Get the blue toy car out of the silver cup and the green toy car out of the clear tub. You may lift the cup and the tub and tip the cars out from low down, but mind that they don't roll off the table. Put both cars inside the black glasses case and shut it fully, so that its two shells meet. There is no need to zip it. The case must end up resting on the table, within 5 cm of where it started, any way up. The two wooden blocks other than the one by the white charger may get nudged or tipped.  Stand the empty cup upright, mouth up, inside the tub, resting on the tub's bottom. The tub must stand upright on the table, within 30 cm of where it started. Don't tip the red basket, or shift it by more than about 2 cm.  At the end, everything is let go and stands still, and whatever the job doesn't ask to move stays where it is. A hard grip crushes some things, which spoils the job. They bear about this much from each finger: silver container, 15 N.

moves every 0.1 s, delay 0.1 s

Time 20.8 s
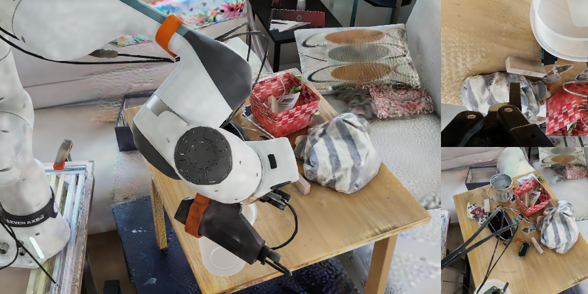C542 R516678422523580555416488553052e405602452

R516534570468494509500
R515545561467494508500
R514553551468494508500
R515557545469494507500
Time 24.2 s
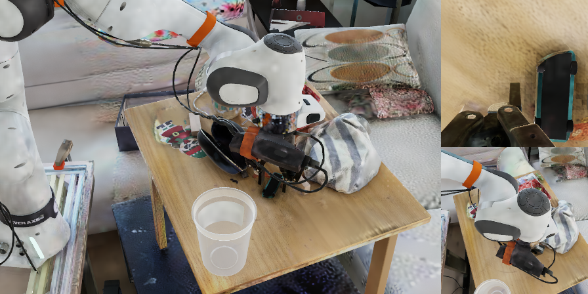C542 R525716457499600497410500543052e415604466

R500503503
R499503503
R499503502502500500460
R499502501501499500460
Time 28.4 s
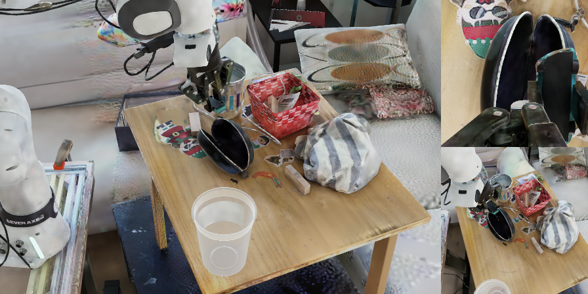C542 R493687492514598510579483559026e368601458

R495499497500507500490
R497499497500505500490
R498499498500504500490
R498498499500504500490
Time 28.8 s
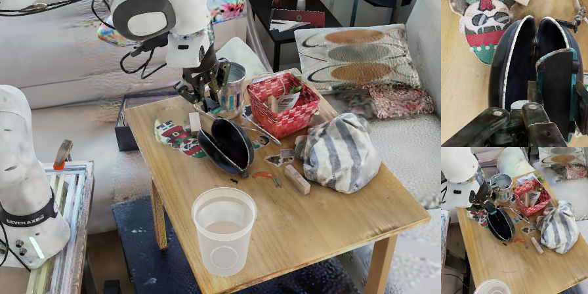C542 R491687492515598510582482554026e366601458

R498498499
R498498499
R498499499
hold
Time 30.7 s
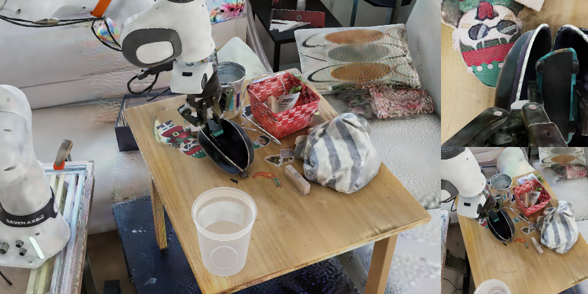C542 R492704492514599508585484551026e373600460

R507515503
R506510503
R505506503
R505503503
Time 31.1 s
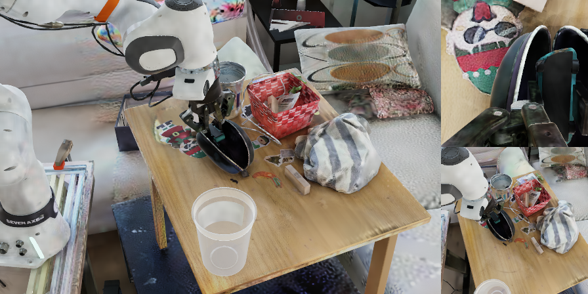C542 R493708493513599508585484551026e376599461

R505502503
R505502503
R505502503
R504502502
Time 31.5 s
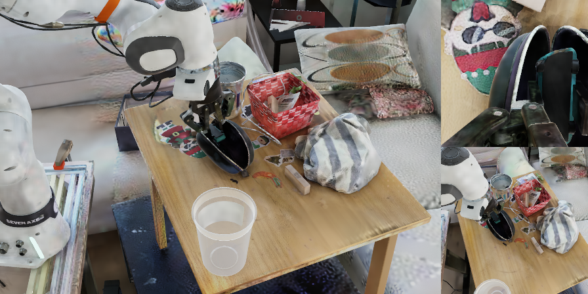C542 R494708493514599508584484551026e376599461

R503502502
R502501501
hold
hold
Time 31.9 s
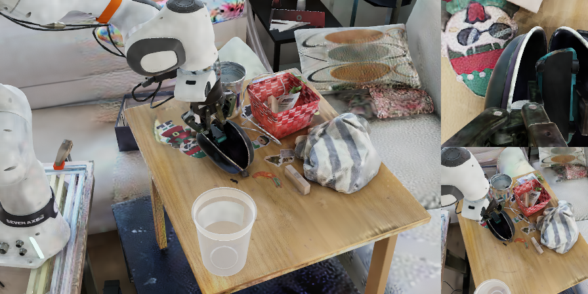C542 R494709493514599508585484551026e377599461

hold
hold
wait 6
R499500500500500501514
R499500500500500501505
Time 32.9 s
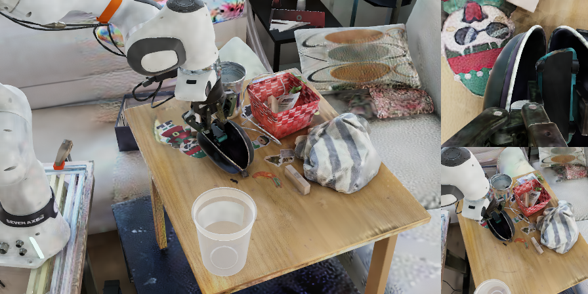C542 R495709493514599508585483551026e377599461

R499500500500500501505
hold
hold
hold
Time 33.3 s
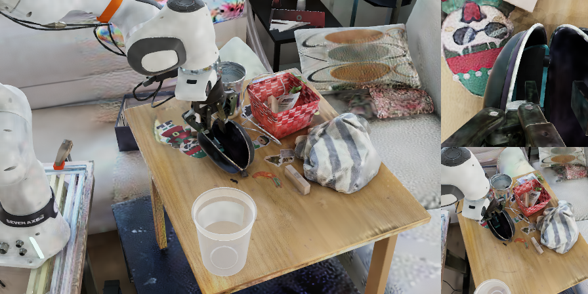C542 R495708493514599509585483550030e378599461

hold
hold
hold
hold
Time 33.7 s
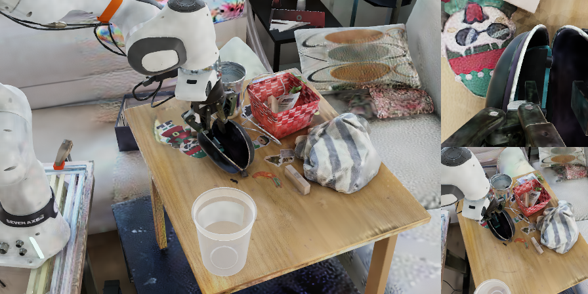C542 R494709493514599508585484551030e378599461

hold
R499495499
R499489499
R497474498
R495461498
R495447505498493500500
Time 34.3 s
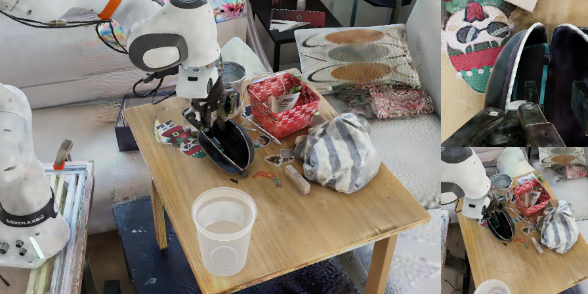C542 R494706493512599508585485551030e377599461

R495439512497488500500
R501440529495478502500
R506445542493471503500
R512458552491468504500
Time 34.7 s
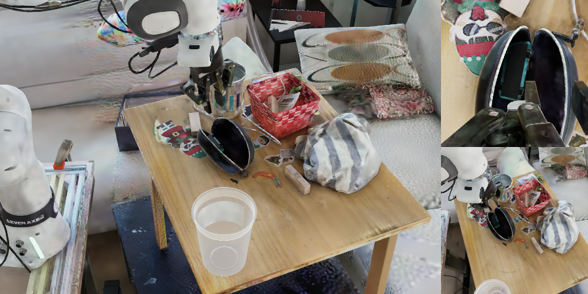C542 R493689498510599508578488562030e374600461

R517470557490467505500
R519484546491473505500
R520493535492479504500
R518498518494488502500
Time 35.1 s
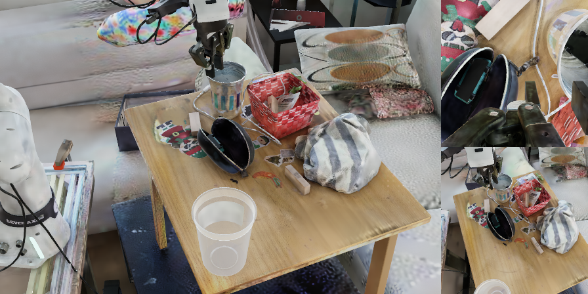C542 R495678515504600504556495583030e381599464

R513499505495493501500
R509499499496496500500
R505498496497498499500
R504497496497498498500
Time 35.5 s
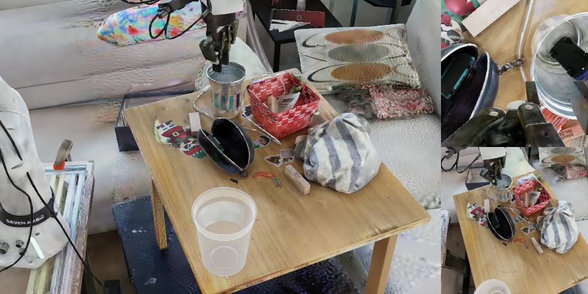C542 R498679519501600502550498587030e388599467

R503498495497499498500
R502498496
R501499498
hold
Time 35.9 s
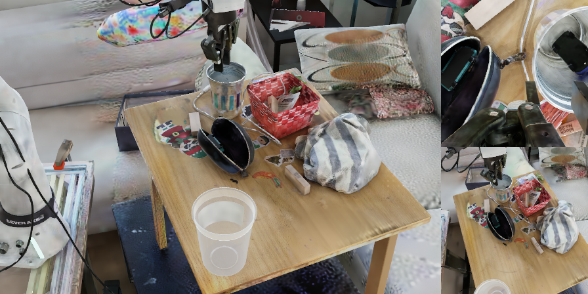C542 R498678518502600499549500587030e388599467

hold
hold
hold
hold
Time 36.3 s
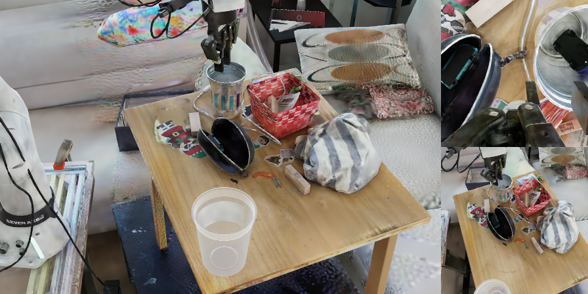C542 R499678518502600499548500587030e389599467

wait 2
R499501500500501496500
R500502499500501492500
R499503497499501482500
R498505496498500473500
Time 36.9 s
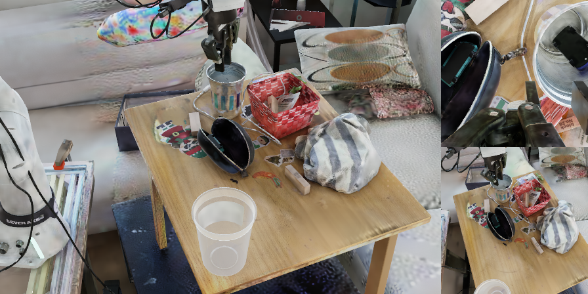C542 R500678518506600498549499587030e387599466

R493507494497500466500
R487507492497500463500
R485509490497500464500
R486511488497500467500
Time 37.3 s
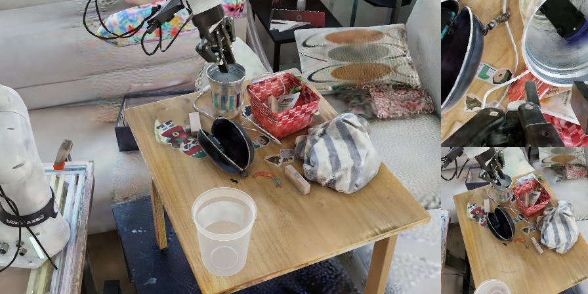C542 R502678518535593494547488587030e376600463

R489516489498500476500
R492520491499500483500
R496523495500500490500
R500524498501500494500
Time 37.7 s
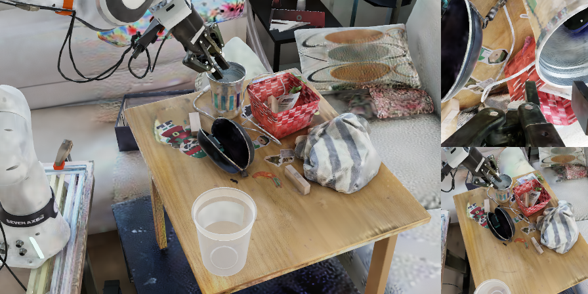C542 R499682516556582491543480588030e364602463

R502525501501500497500
R503525503
R503522504
R503520504
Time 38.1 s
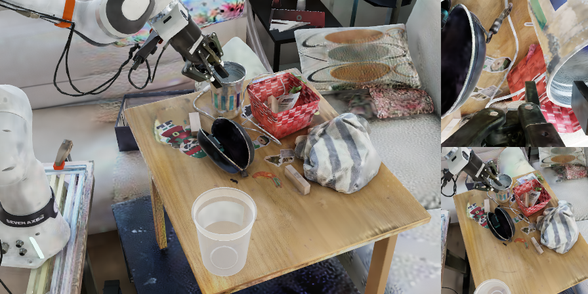C542 R499688516558581490544479588030e364602465

R502514502
R502510501
R501507501
R501505501
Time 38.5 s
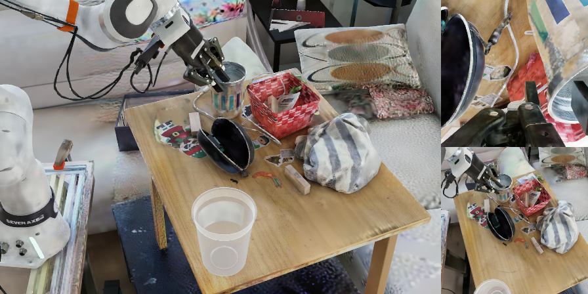C542 R499691517558581490544480588030e366601467

R500505501
R500505501
R500505500
R500504499
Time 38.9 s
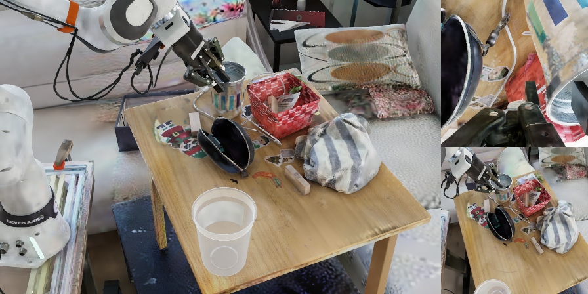C542 R499691517558581491543479588030e365601467

hold
hold
hold
hold
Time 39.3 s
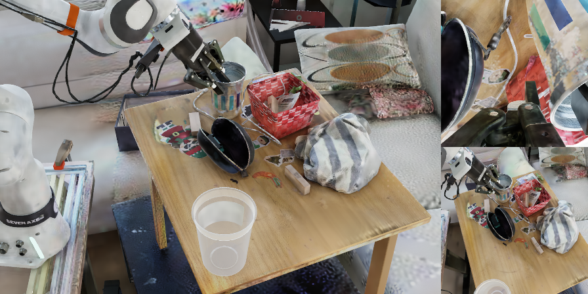C542 R499692517559580491543478588030e365601468

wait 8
R500499500500500500477
R499499500500500500477
R499499500500500500480
R499500500500500500489
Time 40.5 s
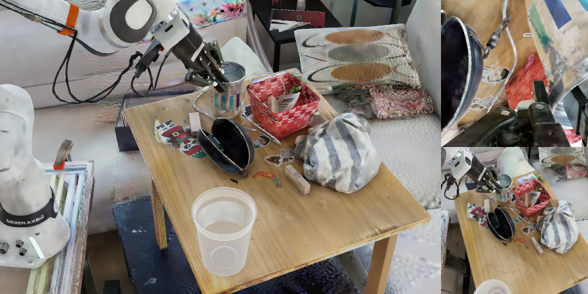C542 R499692517559580491543478588014e365602468

hold
hold
hold
hold
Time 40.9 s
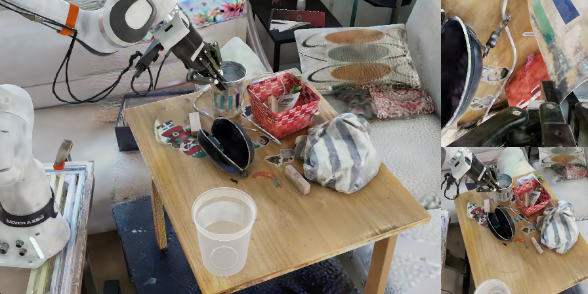C542 R499692517559580491543478588007e365602468

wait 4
R499504500
R500506501
R500507501
R501509501
R502510502
R503511502
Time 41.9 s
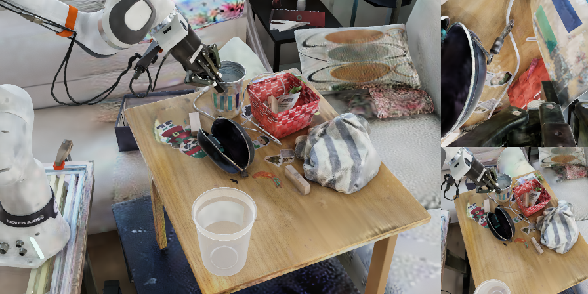C542 R498694517559580491543479588007e365602468

R505512501
R505514501
R504516501
R503519501
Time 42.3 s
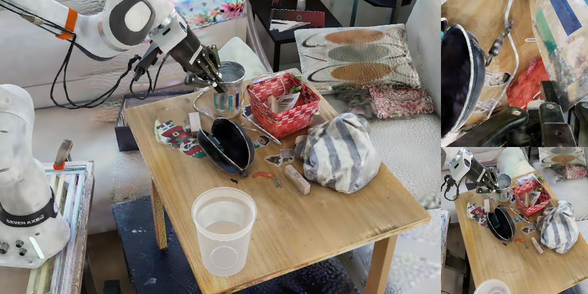C542 R499694517560579491542478588007e365602469

R502522501
R502524501
R502523502
R502525502
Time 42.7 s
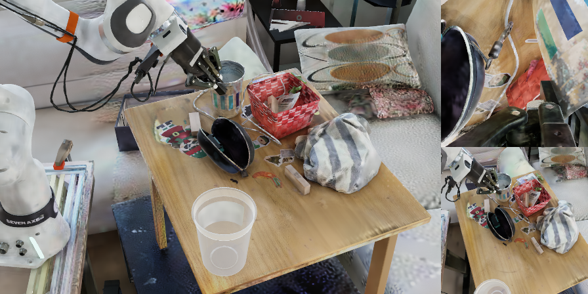C542 R499695517561579491542477588008e366602470

R501527502501500503500
R500530501501500504500
R499533501501500504500
R498534501501500505500
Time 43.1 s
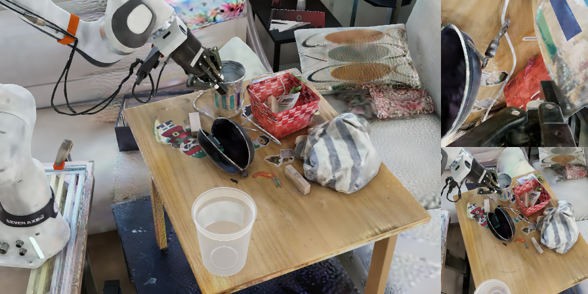C542 R500695518563577491542477588008e366602471

R500500500500500500500
R500500500
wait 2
R500495500
R500490500
R500484500
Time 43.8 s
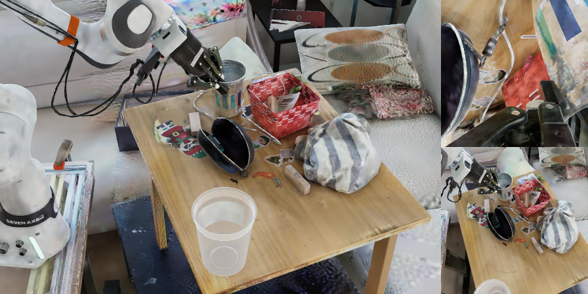C542 R500695518564577491542476588008e365602471

R500479499
R502482498
R502486498
R502491498
